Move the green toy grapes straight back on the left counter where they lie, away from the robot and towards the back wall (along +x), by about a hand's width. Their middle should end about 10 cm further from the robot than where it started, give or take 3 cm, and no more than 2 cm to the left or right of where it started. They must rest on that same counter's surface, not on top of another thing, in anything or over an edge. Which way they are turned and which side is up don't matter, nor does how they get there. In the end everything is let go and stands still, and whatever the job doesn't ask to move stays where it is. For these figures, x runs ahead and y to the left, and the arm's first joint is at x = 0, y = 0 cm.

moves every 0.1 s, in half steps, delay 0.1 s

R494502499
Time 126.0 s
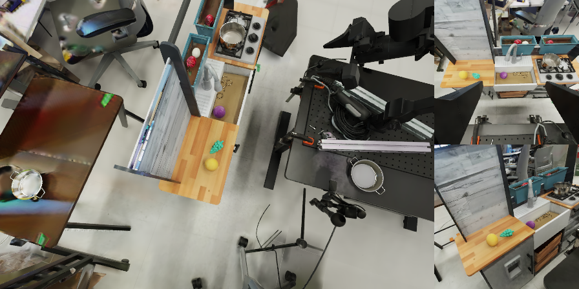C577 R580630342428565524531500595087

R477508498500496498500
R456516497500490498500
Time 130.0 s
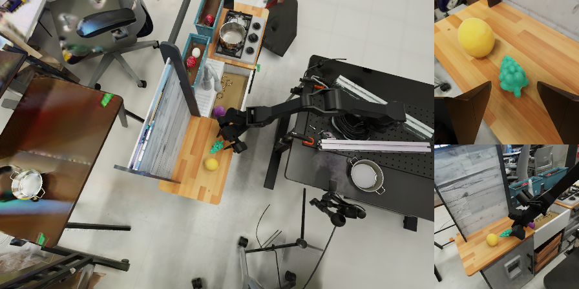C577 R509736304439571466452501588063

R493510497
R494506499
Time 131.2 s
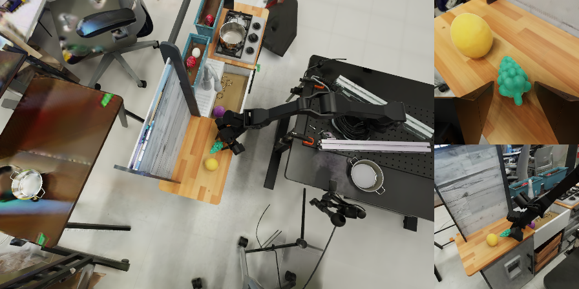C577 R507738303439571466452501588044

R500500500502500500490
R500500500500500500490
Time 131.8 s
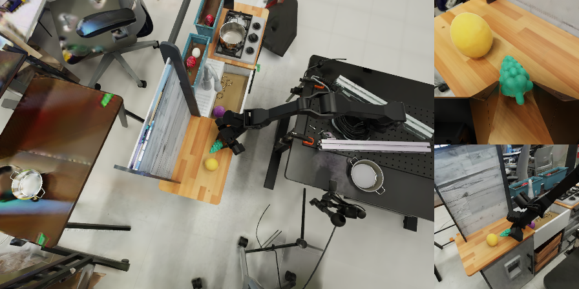C577 R507738303439572466452501588040

R500500500500500500495
R500500500500500500495
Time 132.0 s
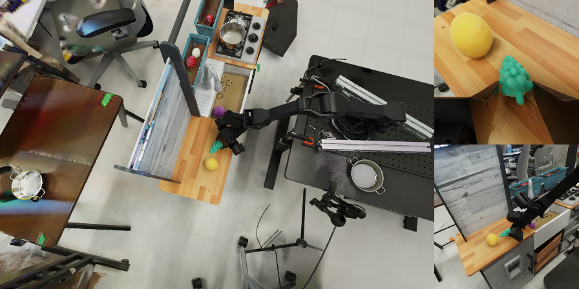C577 R507738303439572466452501588040

R500496500500500500495
R500488500500500500505
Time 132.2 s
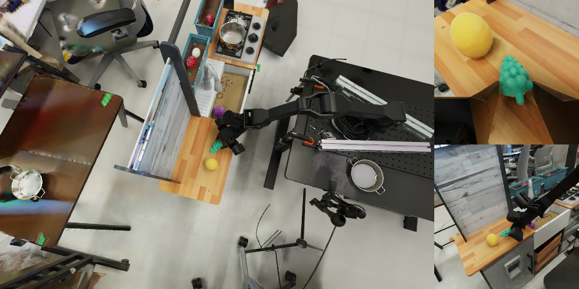C577 R507738303439572466452501588040

R500484500
R500478500
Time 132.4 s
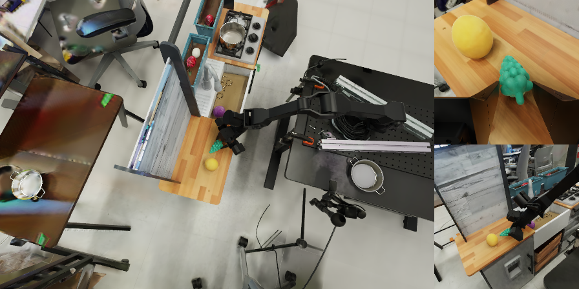C577 R507737303439572466452501588041

R500486500
R500496500
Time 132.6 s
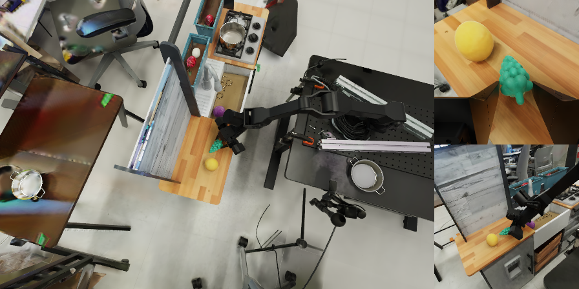C577 R506735303439572466452501588041

hold
hold
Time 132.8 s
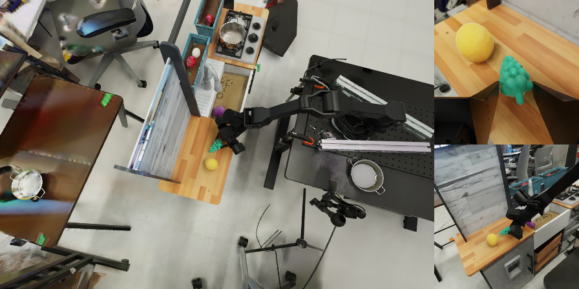C577 R507735303439572466452501588041

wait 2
R489500504499510506500
R475500507498522511500
R477500507496522509500
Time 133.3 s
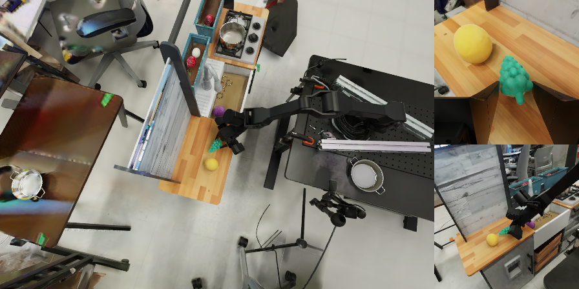C577 R504735304434569470458499591041

R477498507496522511500
R477500507496522511500
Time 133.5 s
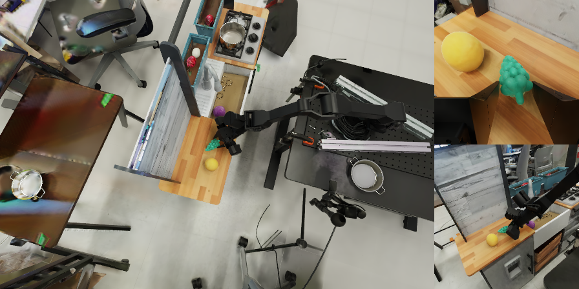C577 R503735304431567473463499593041

R478500511498522511500
R479498506498518509500
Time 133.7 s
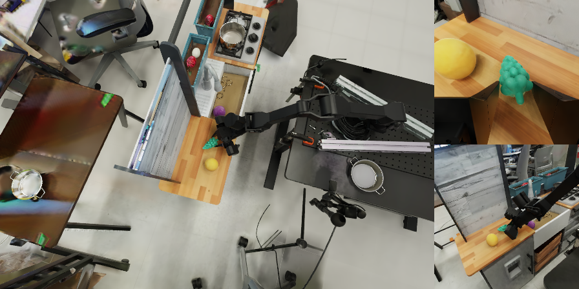C577 R500736305426564480472499596041

R479500506498518509500
R479500506498518511500
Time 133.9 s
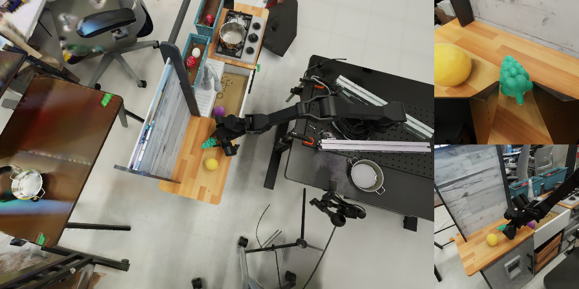C577 R498735305424562482476498597041

R482498504498516509500
R484498503497514507500
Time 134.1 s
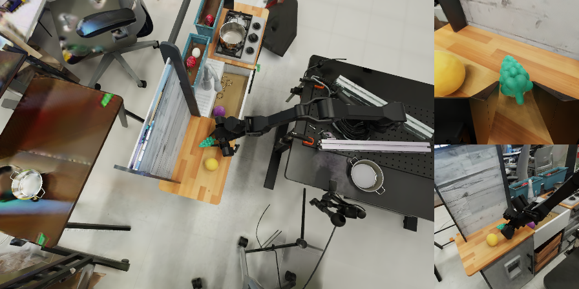C577 R496736306420559488484498599041

R487498505497512507500
R487500505497510507500
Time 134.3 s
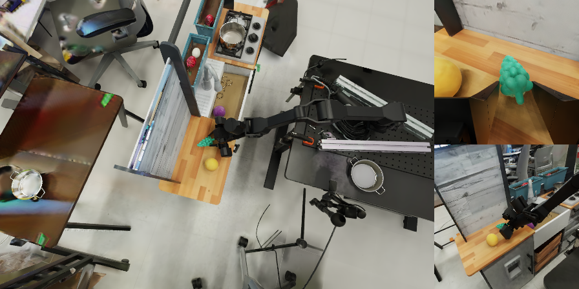C577 R495736307418557491488498599041

R488502502499510506500
R489500504499510504500
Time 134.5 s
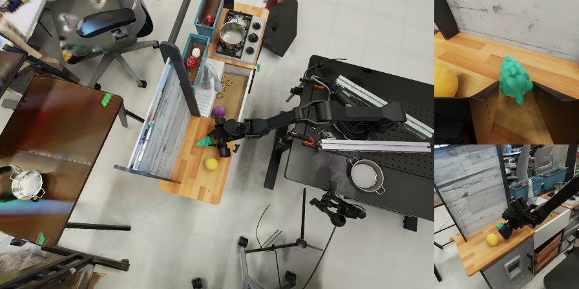C577 R494736307417556494491498600041

R491500504499510504500
R493498504499506504500
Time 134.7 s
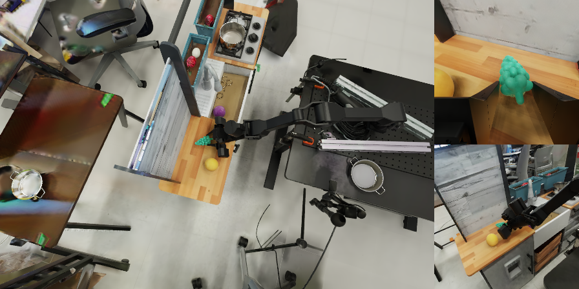C577 R492736307416554496495499600041

R496502501
R494502501
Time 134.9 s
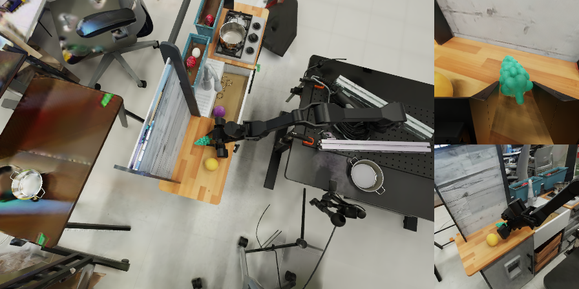C577 R492736307415553497496498600041

R492502502500502500500
R493506504
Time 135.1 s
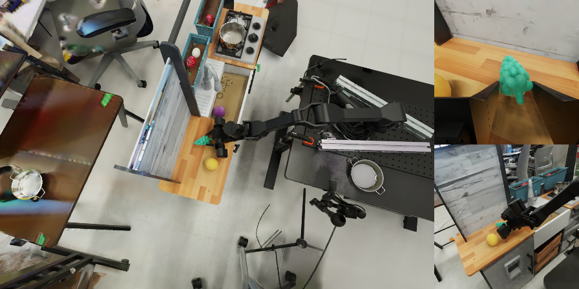C577 R492736307415553497496499600041

R494502501
R494504501
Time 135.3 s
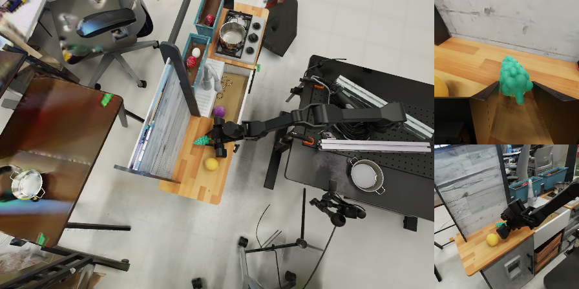C577 R491737308416554498496499600041

R494504501
R495506503
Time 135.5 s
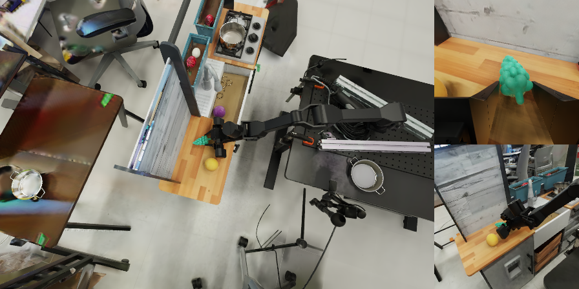C577 R490737308416553498496499600041

R494508501
R496504503
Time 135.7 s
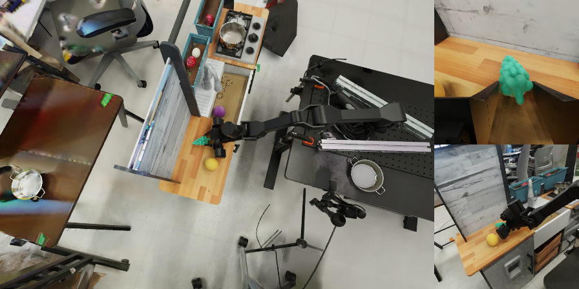C577 R489738308415553498497499600041

hold
R504512501
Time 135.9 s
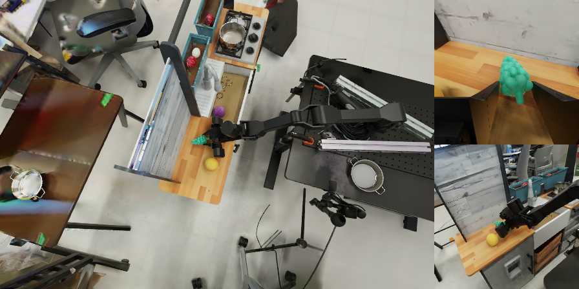C577 R489736308415552498497499600041

R502508502
R502508502
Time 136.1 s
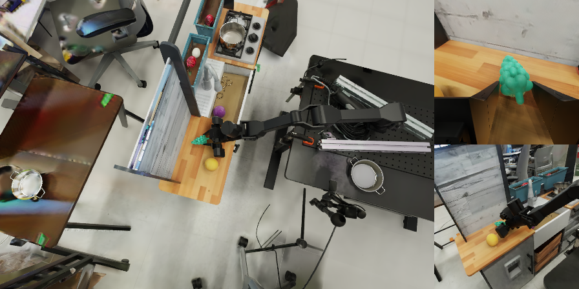C577 R489736308415552498497499600041

R502508500
R502504498
R502504500
R502506502
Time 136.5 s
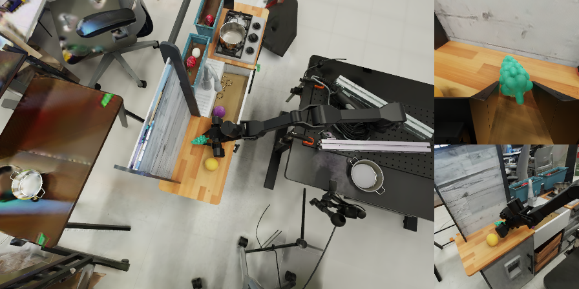C577 R489736308415553498497499600041

hold
hold
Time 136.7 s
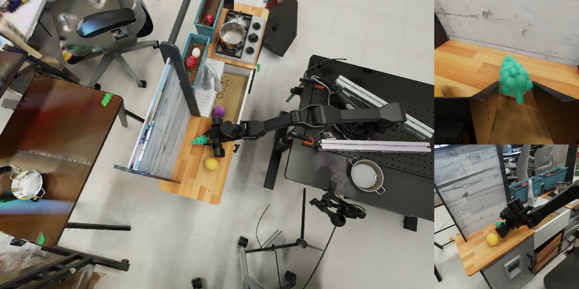C577 R489736308415553498497499600041

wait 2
R500502502500500500517
R502502498500500500517
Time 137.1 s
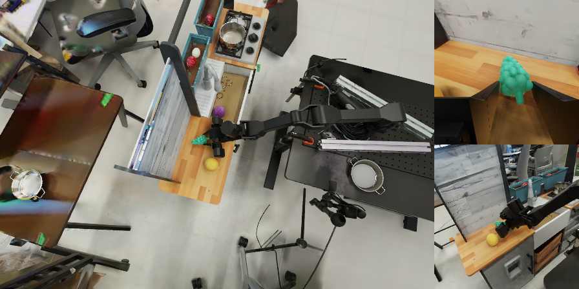C577 R489736308415553498497499600047

R500500500500500500510
hold
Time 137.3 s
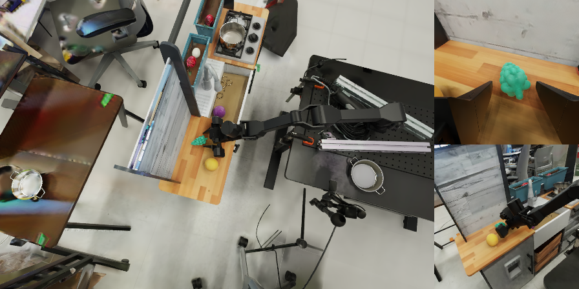C577 R489736308415552498497499600059

hold
hold
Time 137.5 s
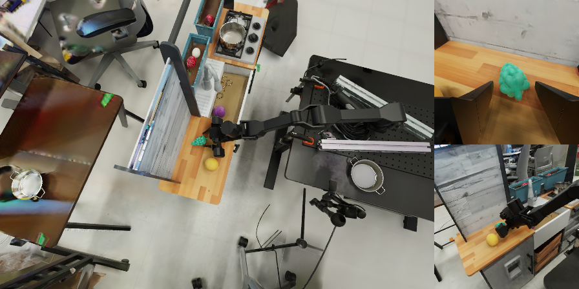C577 R489736308415552498497499600058

hold
R510494500
R516482499
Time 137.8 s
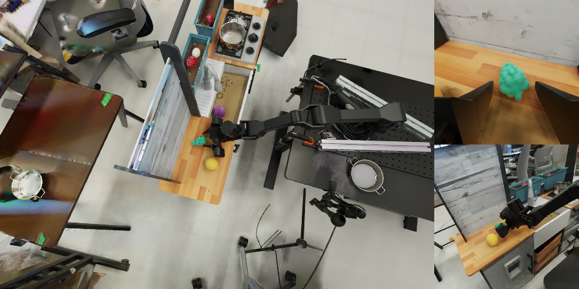C577 R490738308416554498497499600058

R514482499
R506458499501500504508
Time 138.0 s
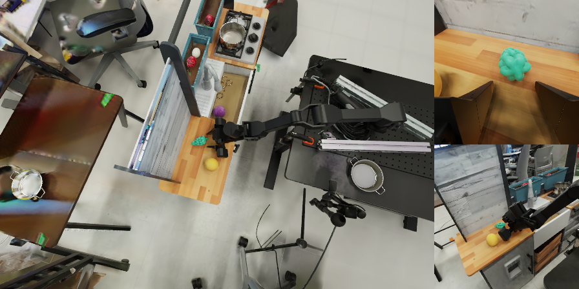C577 R493739308416555498497499600058

R508454500499500504508
R510466500499500504505
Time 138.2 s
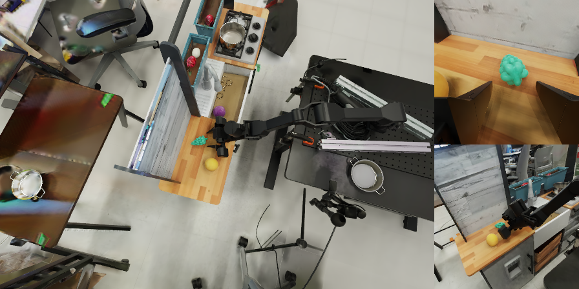C577 R494737308416555498497499600063

R508464500501500504507
R511460502501500504507
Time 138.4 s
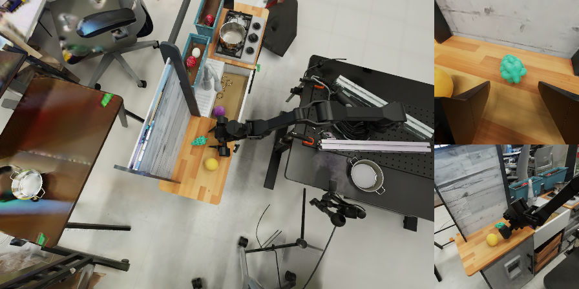C577 R495735309416554498497499600067

R513460502500500502505
R506464501
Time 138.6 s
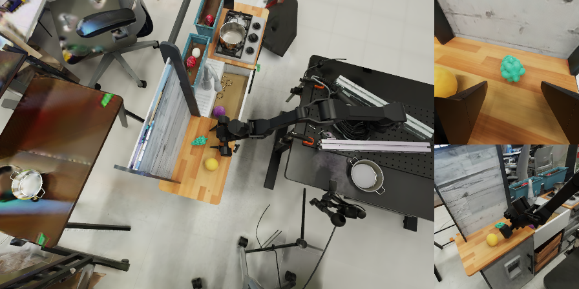C577 R497732309416554498497499600074

R508466500500500502511
R512464500499500504511
